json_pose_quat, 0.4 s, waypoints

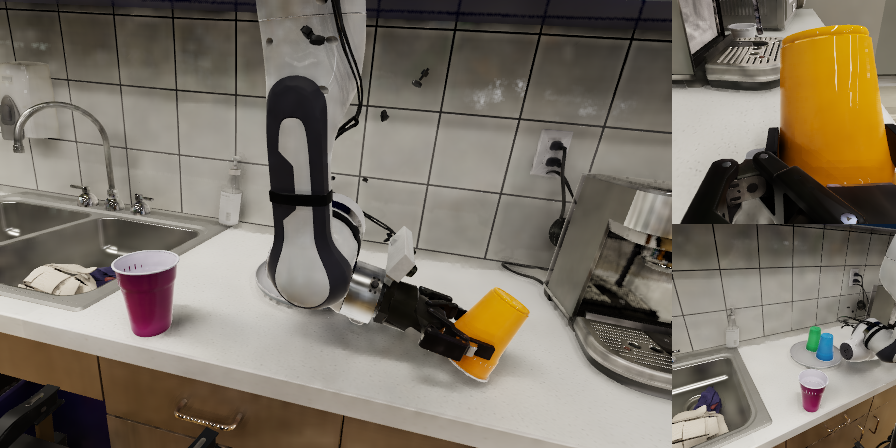R 452 -428 190, 2 -98 -20, -100 -2 1, 76. Camera -15 -265 476, 94 16 -29, 20 -98 9
{"arm": {"position": [0.452, -0.428, 0.190], "rotation": [0.444, 0.556, -0.541, 0.447], "gripper": 0.076}}

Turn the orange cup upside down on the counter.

{"arm": {"position": [0.453, -0.423, 0.188], "rotation": [0.444, 0.550, -0.552, 0.442]}}
